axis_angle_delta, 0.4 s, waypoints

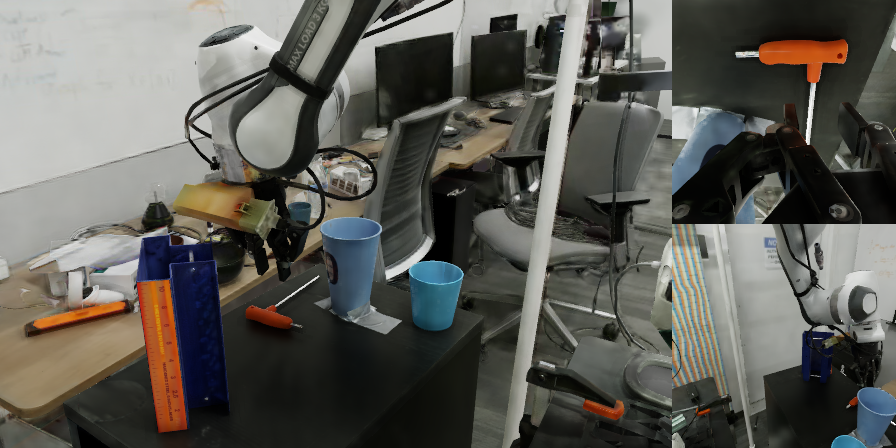R 615 -74 80, 2 -23 -97, 100 7 1, 36. Camera 81 565 475, 51 -78 -36, -83 -55 0

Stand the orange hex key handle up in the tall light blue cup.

position: 0.7 0.0 -1.8; rotation: -0.33 0.14 0.93 2.2; gripper: 3.6
